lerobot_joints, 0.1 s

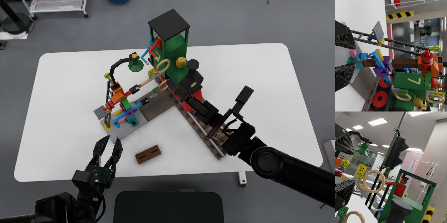R joints -37 -57 69 -119 -119 -18 10, 490 -11 290, 66 75 7, 34 -21 -92, 48. L joints -32 69 -100 -121 38 -30 62, 368 191 117, 95 -16 -26, -16 -99 -1, 28. Camera 161 -12 856, 39 1 -92, 0 -100 -1
{"right_j1.pos": -37.2, "right_j2.pos": -57.4, "right_j3.pos": 69.3, "right_j4.pos": -119.4, "right_j5.pos": -118.8, "right_j6.pos": -17.5, "right_j7.pos": 10.2, "right_grip.pos": 51, "left_j1.pos": -32.3, "left_j2.pos": 69.0, "left_j3.pos": -100.3, "left_j4.pos": -121.4, "left_j5.pos": 37.6, "left_j6.pos": -29.9, "left_j7.pos": 62.0, "left_grip.pos": 30}

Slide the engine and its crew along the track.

{"right_j1.pos": -42.2, "right_j2.pos": -60.8, "right_j3.pos": 68.6, "right_j4.pos": -114.8, "right_j5.pos": -115.2, "right_j6.pos": -9.9, "right_j7.pos": 14.8, "right_grip.pos": 52, "left_j1.pos": -32.3, "left_j2.pos": 69.0, "left_j3.pos": -100.3, "left_j4.pos": -121.4, "left_j5.pos": 37.6, "left_j6.pos": -29.9, "left_j7.pos": 62.0, "left_grip.pos": 30}
